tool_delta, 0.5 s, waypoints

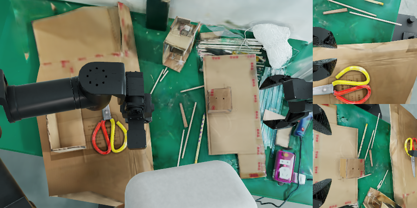R 302 956 201, -52 85 2, -5 -5 100, 91. L -53 1021 166, -1 99 -14, -100 -1 -4, 20. Camera 1146, 0 98 21, 100 0 0

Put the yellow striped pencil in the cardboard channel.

R500500500500500500499 L515337585505486525499
